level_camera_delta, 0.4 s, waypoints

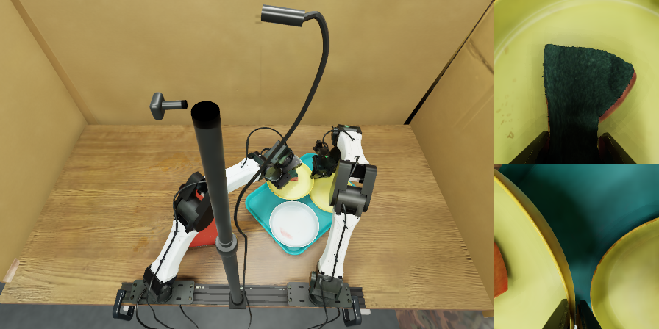R 243 900 568, -39 92 -3, 92 39 5, 3. L 126 899 561, 42 85 31, 57 2 -82, 31. Camera 994, -1 82 57, 100 2 0

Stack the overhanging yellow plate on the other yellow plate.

R499506500500500500497 L516443501501499499469
